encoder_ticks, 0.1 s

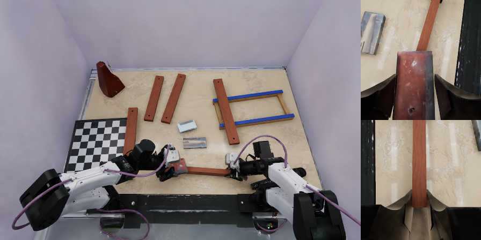R joints 5 56 10 -27 -55 -72, 123 -171 27, 9 84 -54, 100 -9 3, 20. L joints -49 62 18 9 25 16, 138 49 75, 16 -83 -53, -98 -20 2, 62. Camera -159 -1 963, 51 2 -86, 0 -100 -3
2106,2686,2166,1743,1420,1232,20,1487,2758,2252,2147,2335,2233,62

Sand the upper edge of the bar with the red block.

2106,2686,2166,1743,1420,1232,0,1479,2738,2234,2190,2319,2220,22
